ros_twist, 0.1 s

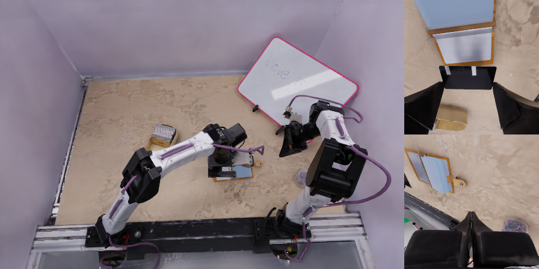R 266 -338 89, 7 47 -88, 6 -88 -47, 0. L 237 -74 64, 0 -15 -99, -100 6 -1, 85. Camera -86 -27 938, 47 0 -88, -4 -100 -2

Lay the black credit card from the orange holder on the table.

right_twist: {linear: {x: 0.000, y: 0.000, z: 0.000}, angular: {x: 0.00, y: 0.00, z: 0.00}}
right_gripper: {position: 0.000}
left_twist: {linear: {x: 0.000, y: 0.000, z: 0.000}, angular: {x: 0.00, y: 0.00, z: 0.00}}
left_gripper: {position: 0.081}
